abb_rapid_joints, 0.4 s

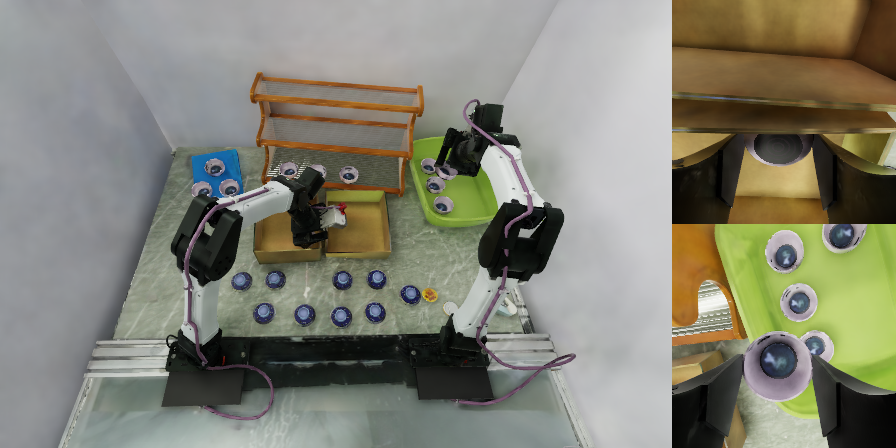R joints -8 111 100 -39 -4 12, 492 -356 182, 65 -3 -76, -25 -95 -18, 64. L joints -34 119 86 -46 14 52, 338 70 32, 4 -30 -95, -100 -6 -3, 64. Camera -129 6 854, 53 -3 -85, -2 -100 2
T_ROB_R: MoveAbsJ [-8.2,110.7,99.9,-39.4,-3.9,12.1], vmax, fine, tool0;
T_ROB_R: g_MoveTo 64.0;
T_ROB_L: MoveAbsJ [-33.7,118.6,85.8,-46.1,13.5,52.2], vmax, fine, tool0;
T_ROB_L: g_MoveTo 64.4;

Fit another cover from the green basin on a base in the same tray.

T_ROB_R: MoveAbsJ [1.9,101.5,94.9,-50.8,-8.8,28.1], vmax, fine, tool0;
T_ROB_R: g_MoveTo 50.3;
T_ROB_L: MoveAbsJ [-34.0,119.1,86.0,-45.1,14.3,51.2], vmax, fine, tool0;
T_ROB_L: g_MoveTo 49.9;
